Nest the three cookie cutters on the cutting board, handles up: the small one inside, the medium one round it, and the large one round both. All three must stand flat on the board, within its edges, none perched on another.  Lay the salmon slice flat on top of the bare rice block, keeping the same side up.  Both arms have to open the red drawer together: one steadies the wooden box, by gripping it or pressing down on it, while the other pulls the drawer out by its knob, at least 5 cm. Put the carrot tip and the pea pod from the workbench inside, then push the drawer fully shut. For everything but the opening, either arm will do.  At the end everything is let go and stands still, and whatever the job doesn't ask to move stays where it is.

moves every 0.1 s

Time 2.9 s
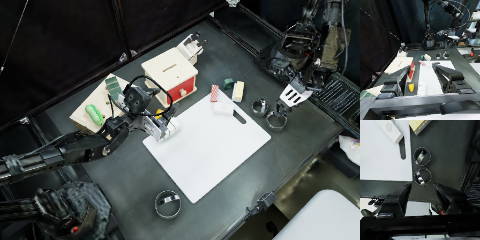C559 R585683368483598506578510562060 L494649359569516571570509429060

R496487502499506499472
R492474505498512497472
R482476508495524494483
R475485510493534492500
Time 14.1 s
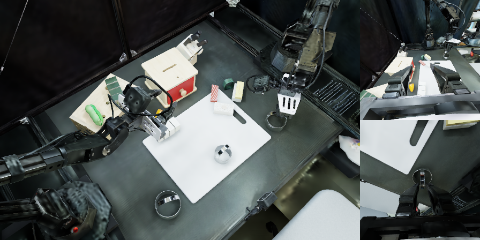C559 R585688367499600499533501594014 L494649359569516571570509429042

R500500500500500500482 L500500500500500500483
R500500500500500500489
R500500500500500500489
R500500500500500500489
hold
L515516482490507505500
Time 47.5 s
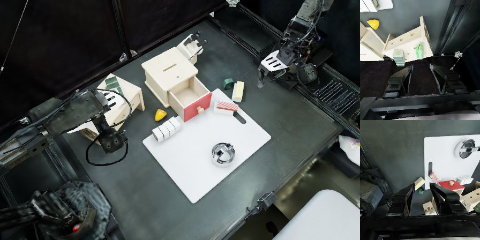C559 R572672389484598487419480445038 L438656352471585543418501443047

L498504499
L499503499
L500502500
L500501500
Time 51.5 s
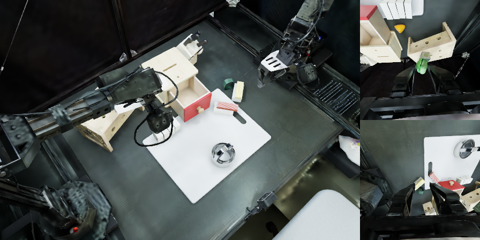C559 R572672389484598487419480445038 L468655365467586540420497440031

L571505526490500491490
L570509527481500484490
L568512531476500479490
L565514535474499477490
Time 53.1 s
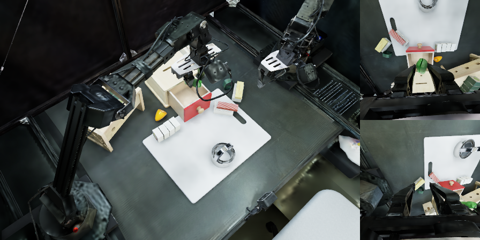C559 R572672389484598487419480445038 L512666384504599490418498442030

L500495500
L500496500
L500496500
L500497500
hold
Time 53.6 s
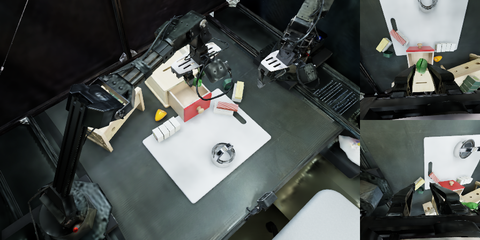C559 R572672389484598487419480445038 L512665383505599491418499442030

hold
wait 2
L496517501498501504490
L492535501495502508490
L488549503492502512490
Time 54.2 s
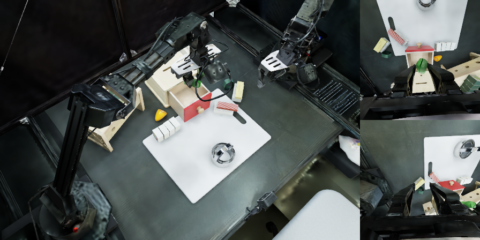C559 R572672389484598487419480445038 L511669384501599489417495444030

L484557504490502515490
L482553506493501517490
L481548508495500518490
L485542507500500516490
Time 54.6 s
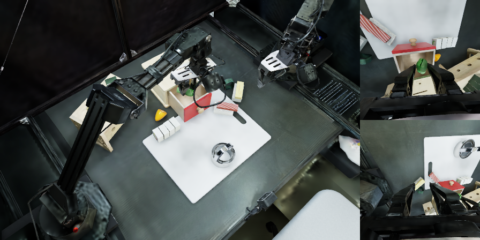C559 R572672389484598487419480445038 L505683387484597483419477445030

L489538504504500515490
L494536500506500514490
L496538495506500514490
L499530492503501510490
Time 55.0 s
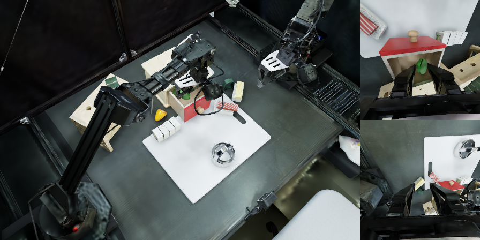C559 R572672389484598487419480445038 L503691389472596491424472442030

L500521493500501507490
L499516493499501505490
L498514495498500504490
L499512495499500503490
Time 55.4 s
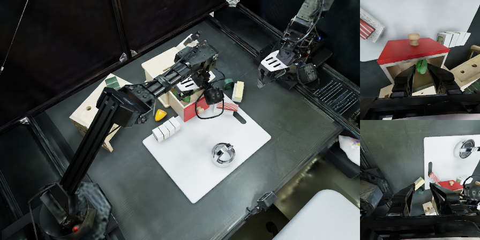C559 R572672389484598487419480445038 L503693389469595492424471442030

L499512494498500503490
L500509495
L501507496
L500503498
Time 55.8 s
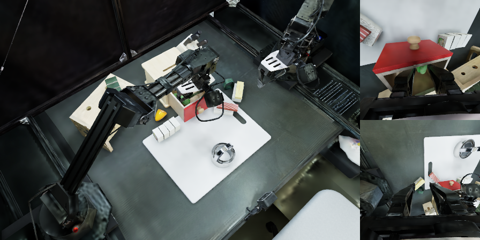C559 R572672389484598487419480445038 L503696388467594491425468442030

hold
hold
hold
L499500500500500500514
L500500500500500500509
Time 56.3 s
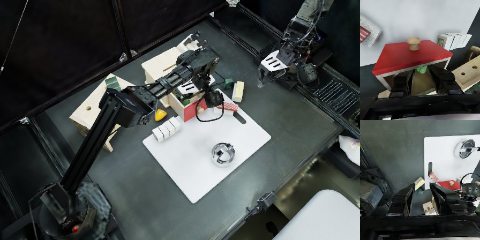C559 R572672389484598487419480445039 L503696387467594491425468443036

L501500500500501500506
L500500501
hold
hold
L503481499499500495500
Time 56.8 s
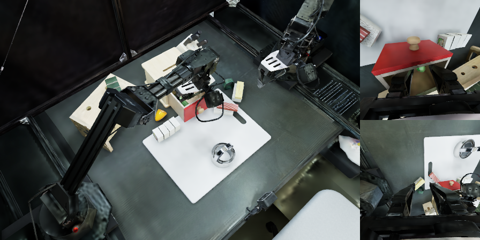C559 R572672389484598487419480445039 L503696387467594490425468443039

L506462498497500491500
L505441497497501489500
L500428498499500489500
L477442488501499492500
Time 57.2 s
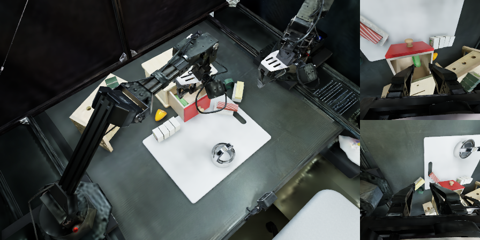C559 R572672389484598487419480445039 L504681384475596486421471445039

L457460476501499495500
L441478468502499497500
L434488464
L447499471511502490500
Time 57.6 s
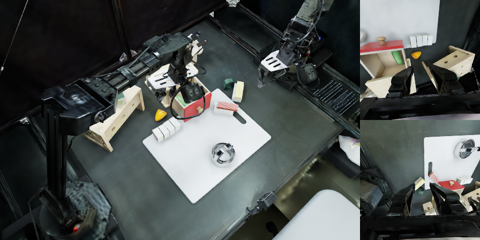C559 R572672389484598487419480445039 L485675373478597488420476445039

L463507479520504483500
L481513489530507474500
L491517493535508469500
L495511498525505478500
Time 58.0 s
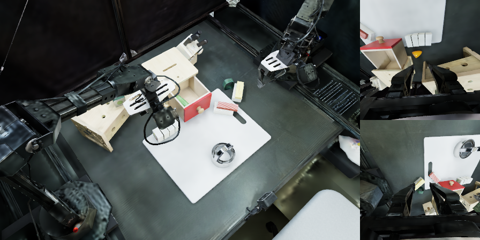C559 R572672389484598487419480445039 L479679369508597521415518450039

L496505500512502490500
L497503501503500498500
L497503501
L498502501
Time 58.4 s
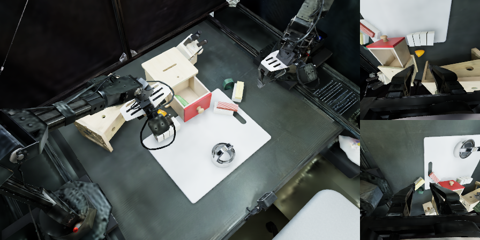C559 R572672389484598487419480445039 L479679369514595527416526453039

L498502501
L498501502
L498501501
L498502500
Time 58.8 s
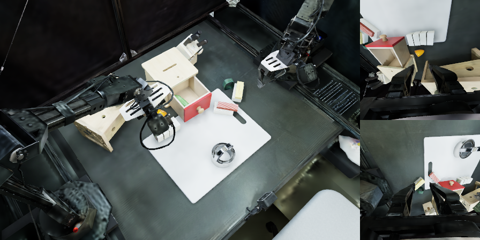C559 R572672389484598487419480445039 L478680369514595528416526453039

hold
hold
hold
L498510503497490492511
L497520506493481484511
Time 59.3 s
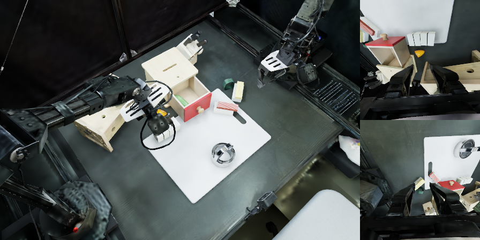C559 R572672389484598487419480445039 L478681369517595527420530447046

L495527508491475480507
L495530509490473479500
L500530507493482485500
L503529507496490492500
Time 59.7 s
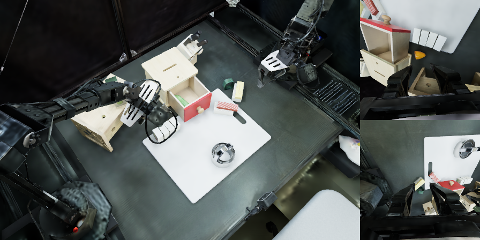C559 R572672389484598487419480445039 L477690373530592525444538426050

L506528505498496497500
L508527504
L508526504
L509525503
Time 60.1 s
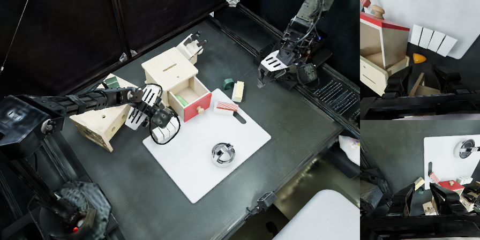C559 R572672389484598487419480445039 L478699375531592525447538424050

L510520503
L510515503
L510508504
L509503504
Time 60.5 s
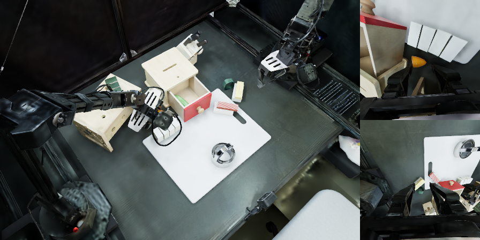C559 R572672389484598487419480445039 L479704376531592524448538424050

L509500502
L508500501
L507500500
L507500500
L507499500
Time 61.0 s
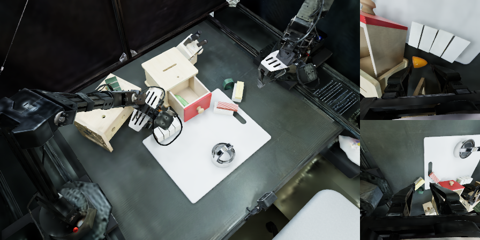C559 R572672389484598487419480445039 L480704377531592524447538424050

L506500499
L505500499
L503500500
hold
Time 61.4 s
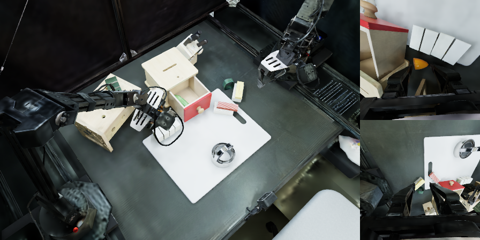C559 R572672389484598487419480445039 L481704377531592524447538425050

hold
hold
hold
L500500499499500500476
L500500500500500500476
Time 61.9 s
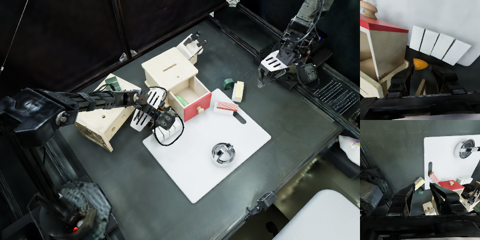C559 R572672389484598487419480445039 L481704377531592524447538424040

L500499501500500500486
L500500500500500500488
L500500500500500500488
L500500500500500500488
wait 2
L497491498
L494482495
L489464491
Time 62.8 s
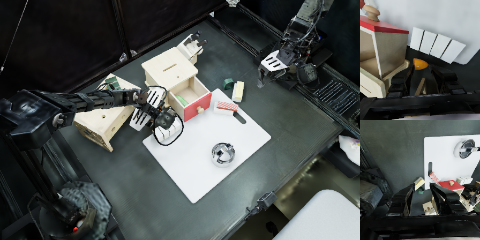C559 R572672389484598487419480445039 L481701376532592523446537425040

L485452487
L486442482
L489437478
L499440482499500502490
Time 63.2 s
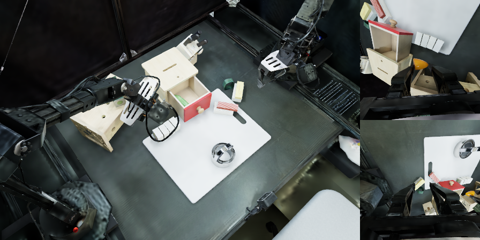C559 R572672389484598487419480445039 L478682370531592523446537424040

L509442488499502502490
L528463508496508508490
L542481526493513513490
L551496538491516517490
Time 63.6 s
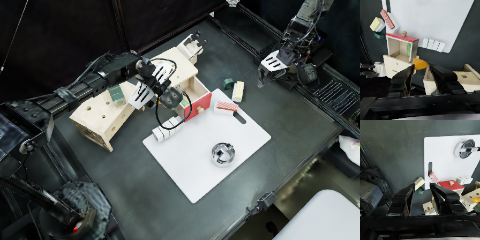C559 R572672389484598487419480445039 L488670373523596514435526429040

L554501541490516518490
L555502544490516519490
L552501542490516518490
L534499527494511512490
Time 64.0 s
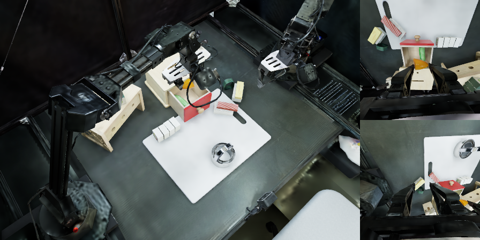C559 R572672389484598487419480445039 L507672387503600499419502441040

L515497511497505505490
L504493505
L500493503
L499494502
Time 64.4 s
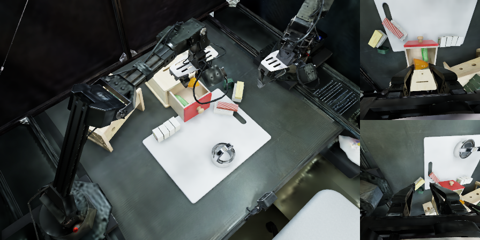C559 R572672389484598487419480445039 L509672388499600497418498443040

L498494502
L499494502
L498494502
L498496502
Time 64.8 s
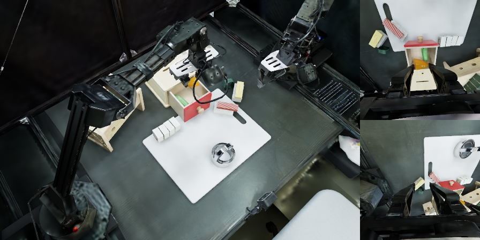C559 R572672389484598487419480445039 L509672389500600498418498443040

L498496501
L498496501
L498496501
L499497501
L499497501
L499497500
L500497500
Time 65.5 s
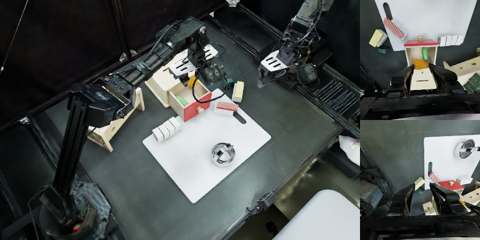C559 R572672389484598487419480445039 L509671389500600498418499443040

hold
hold
hold
L502518502505500493490
L504534504511499486490
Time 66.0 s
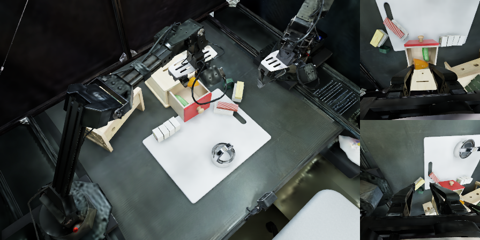C559 R572672389484598487419480445039 L510674389504600502418505443040

L505541504511499485490
L502542502508499489490
L500539500503500495490
L500536499
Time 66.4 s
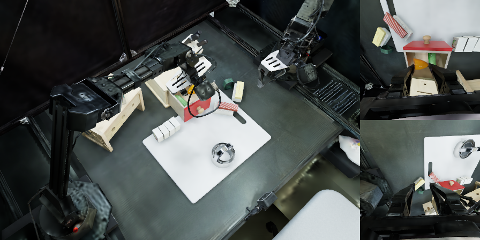C559 R572672389484598487419480445039 L511685391517598511419520444040

L500531498
L500533497
L499527496
L498521496
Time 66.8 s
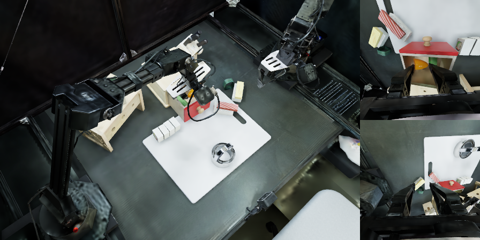C559 R572672389484598487419480445039 L511690391518598513420522445040

L498516496
L498515496
L498515496497499501490
L498515496497499501490
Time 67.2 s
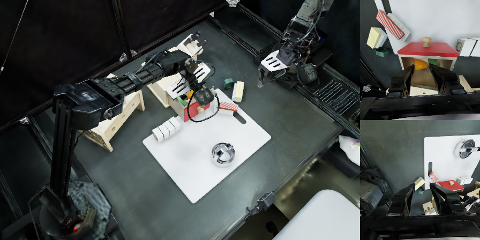C559 R572672389484598487419480445039 L511692391518598512420521444040

L499511498
L500506498
L499503499
L500502499
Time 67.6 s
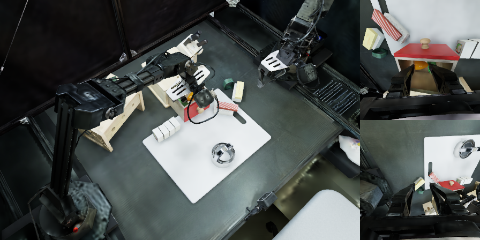C559 R572672389484598487419480445039 L511694390517598510420520444040

hold
hold
hold
L500500500500500500514
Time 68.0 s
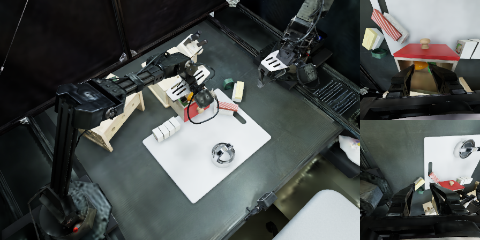C559 R572672389484598487419480445039 L511694390517598510420520444041

L500500500500500500508
L500500500500500500505
hold
hold
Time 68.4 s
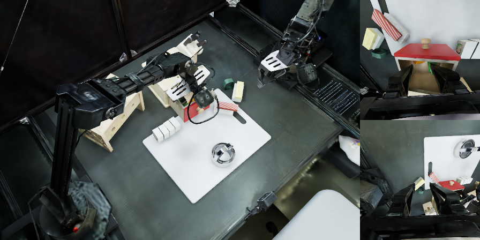C559 R572672389484598487419480445039 L511694390517598510420520444048

hold
L500484500
L500468500
L497448496494500510500
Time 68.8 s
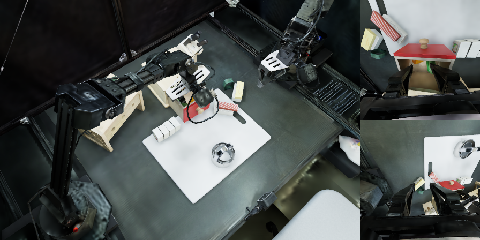C559 R572672389484598487419480445039 L510691389514599507419515443048

L495431493488500518500
L497449492491501514500
L501476493496502507500
L505491498
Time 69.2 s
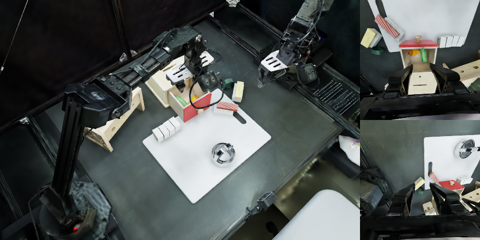C559 R572672389484598487419480445039 L507677388499600497418498442048

L506494500
L506495500
L506495500
L505495499
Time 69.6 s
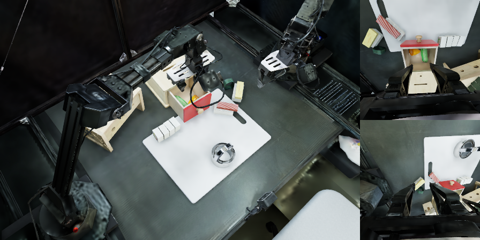C559 R572672389484598487419480445039 L508676388499600498418498443048

L503497499
L502499499
hold
hold
hold
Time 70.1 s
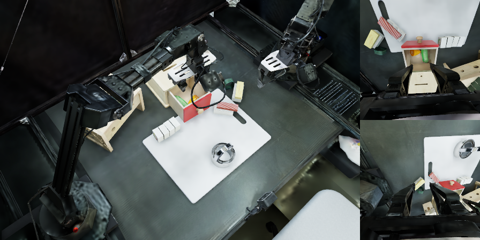C559 R572672389484598487419480445039 L508676388500600498418499443048

L516500477500500500460
L532500455500499500460
L542505442502501501466
L542508441504502502486
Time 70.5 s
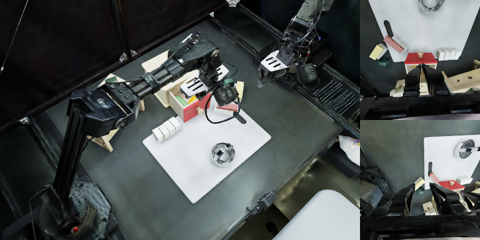C559 R572672389484598487419480445039 L519678374498600499419498442000

L524532463514502510500
L509553484523501516500
L492548507519501514500
L480537521512501511500
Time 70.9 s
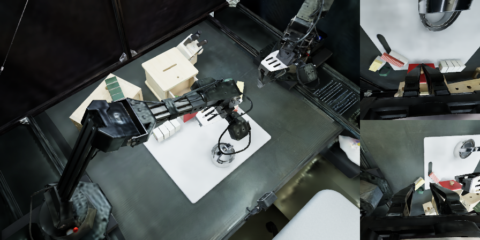C559 R572672389484598487419480445039 L524691367486597520418500443000

L469519535506499506500
L463511541502498503500
L462507542
L462505542
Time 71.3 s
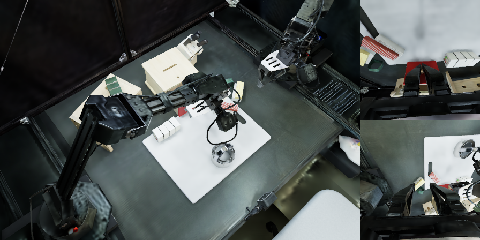C559 R572672389484598487419480445039 L515694380483596523419500442000

L465505538
L469505533
L474505528
L478503524
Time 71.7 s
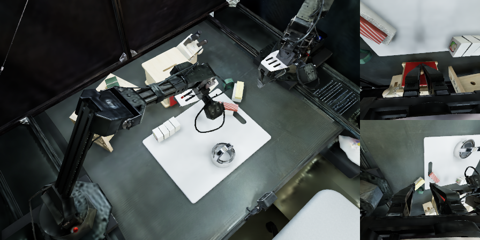C559 R572672389484598487419480445039 L507695389482596523419499442000

L485502516
L490501510
L494502506
L495502505
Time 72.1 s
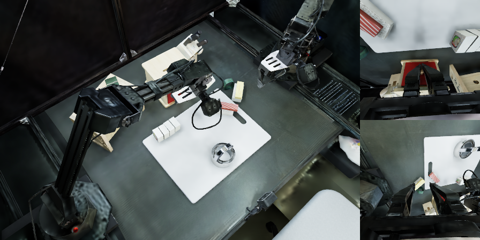C559 R572672389484598487419480445039 L505695392482596523419499441000

L495501505
L495501505
L494501504
L496501503
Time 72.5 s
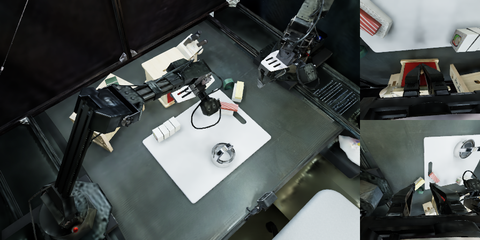C559 R572672389484598487419480445039 L505695392482596523419499441000

L497500502
L497500502
L497500502
L497500502
L497500502
L497500502
L497500502
L498500501
hold
